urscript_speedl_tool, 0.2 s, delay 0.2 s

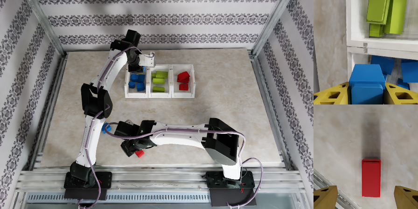R -107 878 300, -27 95 19, 76 8 65, 59. L -92 829 694, 24 90 35, 1 36 -93, 31. Camera 960, -1 87 49, 100 1 0

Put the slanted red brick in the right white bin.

speedl(in_tool([-0.007, 0.006, 0.002, -0.02, -0.01, -0.01]), a=5) # right
rq_move(90) # right
speedl(in_tool([-0.009, 0.009, 0.019, -0.04, -0.02, -0.02]), a=5) # left
rq_move(255) # left
